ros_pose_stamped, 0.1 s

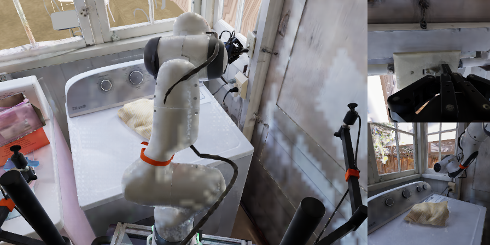R 808 -175 266, 52 -84 -18, -8 16 -98, 0. Camera -377 -92 892, 72 13 -68, 17 -99 0
pose: {position: {x: 0.8083, y: -0.1752, z: 0.2665}, orientation: {x: -0.204, y: 0.739, z: -0.615, w: 0.181}}
gripper: {position: 0.0000}

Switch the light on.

pose: {position: {x: 0.8129, y: -0.1752, z: 0.2626}, orientation: {x: -0.218, y: 0.744, z: -0.605, w: 0.182}}
